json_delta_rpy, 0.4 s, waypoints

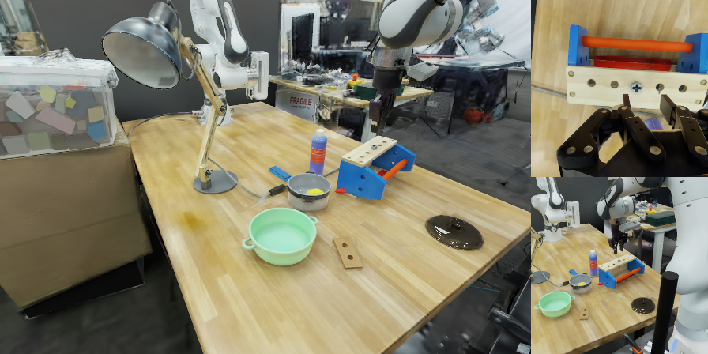R 618 -119 194, -2 -2 -100, -19 98 -2, 44. Camera 228 597 449, 69 -52 -50, -60 -80 0

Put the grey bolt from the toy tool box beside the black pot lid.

{"arm": {"position": {"x": -0.6, "y": -2.9, "z": -59.0}, "rotation": {"roll": 0.8, "pitch": -0.8, "yaw": 0.5}}}
